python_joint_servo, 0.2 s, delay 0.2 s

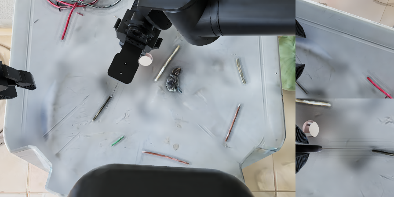R joints -99 -18 120 -96 -5 9 54, 426 24 57, 6 12 -99, 39 91 13, 14. L joints -7 87 -20 -125 158 35 57, 315 265 108, 10 -29 -95, 29 -91 31, 41. Camera 138 10 851, 20 -2 -98, -1 -100 2
right.servo_j([-1.735, -0.308, 2.094, -1.680, -0.091, 0.157, 0.937])
right.gripper.move(0.014)
left.servo_j([-0.123, 1.525, -0.346, -2.177, 2.764, 0.611, 0.995])
left.gripper.move(0.041)

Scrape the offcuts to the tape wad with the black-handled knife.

right.servo_j([-1.664, -0.260, 2.019, -1.692, -0.019, 0.192, 0.953])
right.gripper.move(0.000)
left.gripper.move(0.043)
